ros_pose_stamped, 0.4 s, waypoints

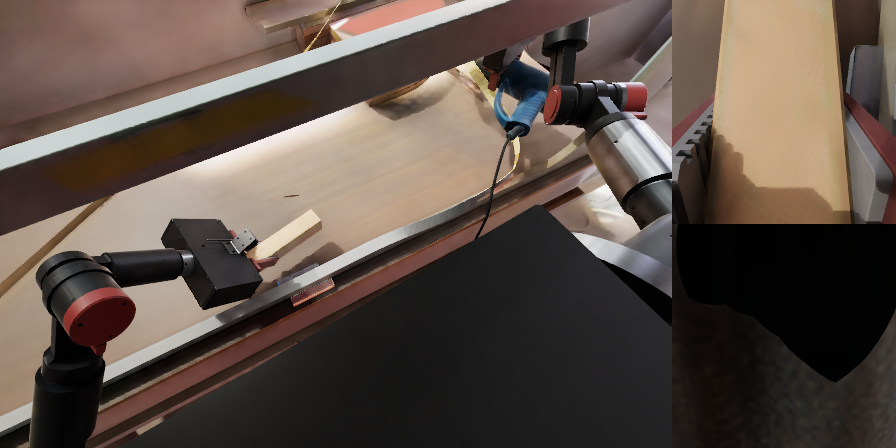R 503 -716 118, -1 -23 -97, 21 -95 23, 65. L 379 -33 73, 11 -66 -75, -99 -16 -1, 33. Base. Head -29 60. Camera 101 -29 613, 43 -24 -87, -49 -87 -1
right_pose: {position: {x: 0.5033, y: -0.7157, z: 0.1182}, orientation: {x: 0.987, y: 0.107, z: -0.016, w: 0.116}}
right_gripper: {position: 0.0652}
left_pose: {position: {x: 0.3789, y: -0.0334, z: 0.0733}, orientation: {x: 0.710, y: -0.608, z: 0.273, w: 0.229}}
left_gripper: {position: 0.0334}
base: {forward: 0.0000, left: 0.0000, turn_left: 0.000}
head: {pan: -0.513, tilt: 1.050}

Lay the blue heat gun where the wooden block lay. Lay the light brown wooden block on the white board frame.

right_pose: {position: {x: 0.5032, y: -0.6350, z: 0.1182}, orientation: {x: 0.992, y: -0.033, z: -0.055, w: 0.111}}
right_gripper: {position: 0.0245}
left_pose: {position: {x: 0.3428, y: 0.0447, z: 0.0733}, orientation: {x: 0.658, y: -0.665, z: 0.249, w: 0.249}}
left_gripper: {position: 0.0000}
base: {forward: -0.0005, left: -0.0002, turn_left: 0.000}
head: {pan: -0.512, tilt: 1.049}
